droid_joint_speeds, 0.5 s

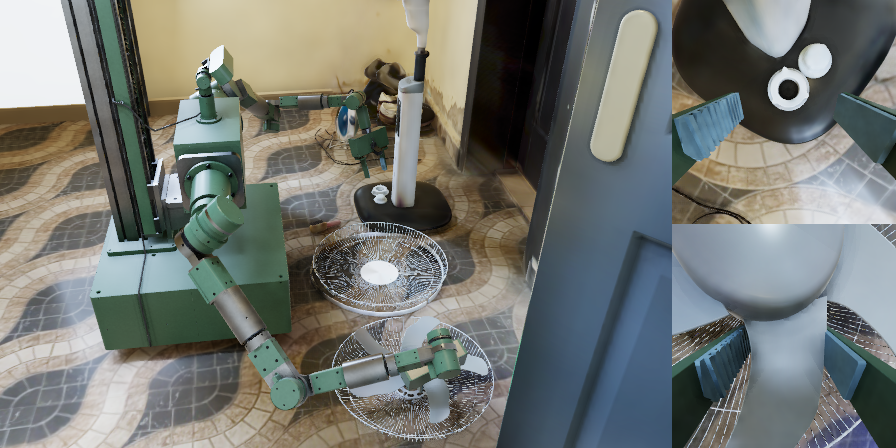R joints 133 -47 -105 -68 66 101 -106, 507 -499 80, 11 37 -92, 95 24 21, 59. L joints -119 -44 119 -95 -63 83 33, 556 502 124, 20 -28 -94, -84 -55 -2, 83. Camera 123 -1551 1311, 11 82 -56, 99 -14 0

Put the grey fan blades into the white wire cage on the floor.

[-0.09, -0.03, -0.01, 0.08, -0.03, -0.13, -0.08, 0.79, 0.00, 0.00, 0.00, 0.00, 0.00, 0.00, 0.00, 0.03]
